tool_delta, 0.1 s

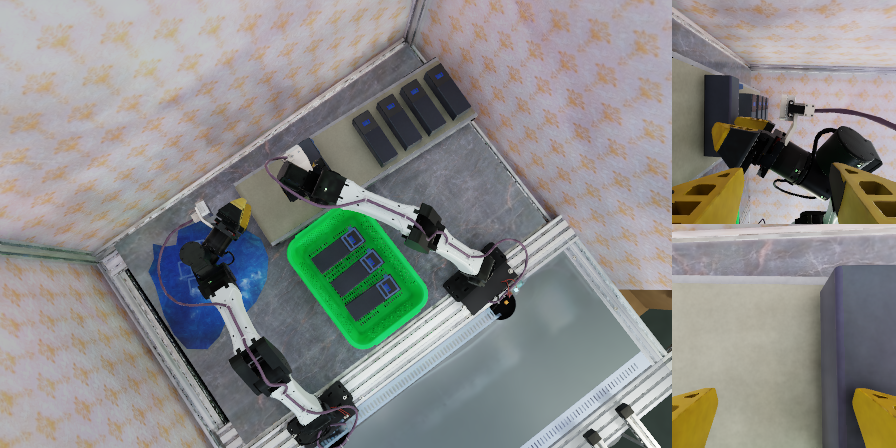R -92 1305 303, -28 88 39, 83 1 56, 80. L -234 1205 205, 55 5 83, 1 -100 5, 51. Camera 1424, 0 99 13, 100 0 0

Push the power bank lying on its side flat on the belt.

R502502496499501499499 L500500500500500500501
